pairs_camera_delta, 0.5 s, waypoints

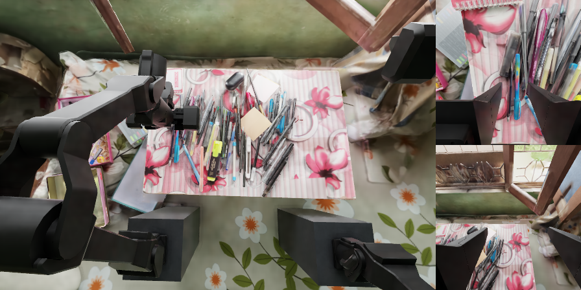R 299 -145 290, 2 -61 79, 100 2 -1, 86. L -138 -61 600, 3 13 99, 100 3 -4, 36. Camera 634, -3 -21 -98

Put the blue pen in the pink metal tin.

R: position x=+0 y=+0 z=+0 rotation rx=+0.1 ry=+0.1 rz=+0.0 | L: position x=+8 y=+65 z=-4 rotation rx=+0.7 ry=+0.1 rz=+0.4 grip=-1
